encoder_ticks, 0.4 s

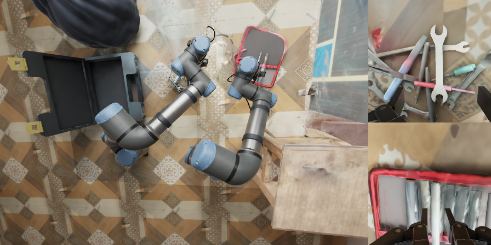R joints 72 -65 106 -135 -110 168, 576 -424 56, -4 -34 -94, 12 93 -34, 22. L joints 49 -50 71 -94 -90 -51, 581 -54 78, -22 17 -96, 13 -97 -20, 87. Camera 470 -143 1175, -21 9 -97, 10 -99 -12
2863,1304,3258,513,800,3955,22,2604,1474,2857,974,1022,1471,87

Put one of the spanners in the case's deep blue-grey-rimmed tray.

2863,1304,3258,513,800,3955,22,2606,1483,2875,950,1018,1469,25
